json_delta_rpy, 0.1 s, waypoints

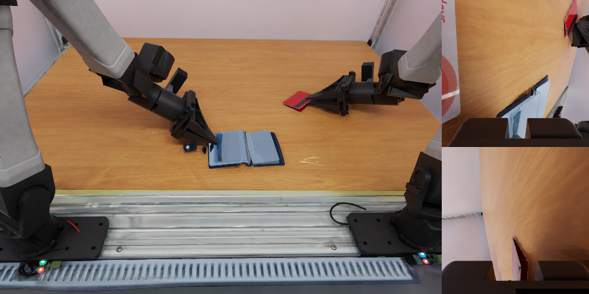R 376 -237 18, 54 76 -36, -24 -27 -93, 11. L 218 29 22, 0 -82 -58, 7 -57 82, 0. Camera -196 31 425, 70 -3 -71, -3 -100 2

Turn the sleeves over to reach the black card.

{"right": {"position": {"x": -6.0, "y": -10.3, "z": 3.8}, "rotation": {"roll": -0.2, "pitch": -0.7, "yaw": 0.5}, "grip": 0.16}, "left": {"position": {"x": -2.0, "y": -5.5, "z": -5.7}, "rotation": {"roll": 1.8, "pitch": -0.1, "yaw": 0.1}}}
